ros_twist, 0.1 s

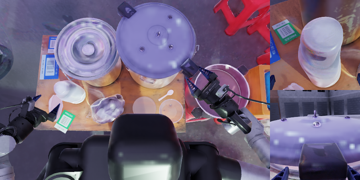R 344 -255 370, 70 69 19, 71 -70 -5, 70. L 241 410 247, 74 -33 -59, -41 -91 0, 103. Camera 126 -6 1151, 18 0 -98, 0 -100 0

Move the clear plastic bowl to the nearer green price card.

right_twist: {linear: {x: -0.046, y: -0.034, z: -0.006}, angular: {x: 0.00, y: 0.00, z: 0.00}}
right_gripper: {position: 0.072}
left_twist: {linear: {x: 0.000, y: 0.000, z: 0.000}, angular: {x: 0.00, y: 0.00, z: 0.00}}
left_gripper: {position: 0.103}
